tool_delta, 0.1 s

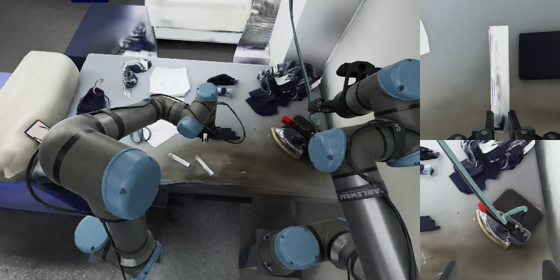R 374 584 435, 5 90 44, 99 -1 -10, 88. L 0 918 527, -1 100 0, 100 1 -2, 17. Camera 982, 2 87 49, 100 -2 0

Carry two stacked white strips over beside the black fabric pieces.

L502504500500500499483
